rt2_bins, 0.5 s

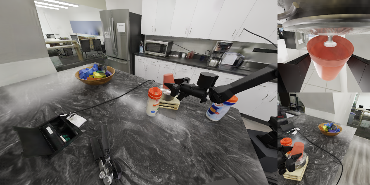R 506 -195 169, 81 -59 -8, 59 81 1, 69. Camera 625 318 428, 12 -81 -58, -98 -17 4

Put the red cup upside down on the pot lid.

0 127 129 124 128 128 128 57
